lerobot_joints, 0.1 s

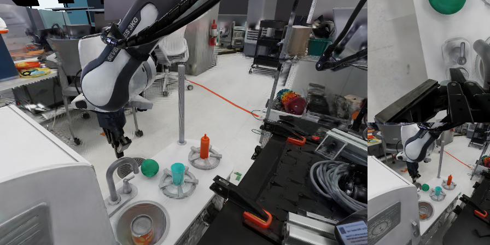R joints 0 72 12 -69 -19 140 -64, 709 120 153, 0 0 -100, -99 13 0, 1. Camera 240 375 568, 54 -66 -52, -77 -63 0
{"j1.pos": 0.4, "j2.pos": 72.4, "j3.pos": 11.9, "j4.pos": -69.4, "j5.pos": -18.7, "j6.pos": 139.8, "j7.pos": -63.6, "grip.pos": 1}

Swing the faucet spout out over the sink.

{"j1.pos": 0.7, "j2.pos": 73.0, "j3.pos": 12.1, "j4.pos": -68.6, "j5.pos": -18.5, "j6.pos": 139.5, "j7.pos": -64.2, "grip.pos": 1}
